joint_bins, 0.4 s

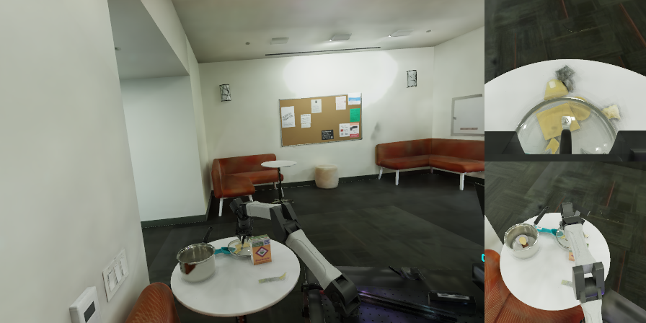R joints -44 149 141 -45 22 39, 418 -453 66, 15 -66 -74, -99 -6 -15, 34. Camera 138 696 646, 21 -97 -14, -98 -20 -9

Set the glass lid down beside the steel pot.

128 130 132 125 129 128 0
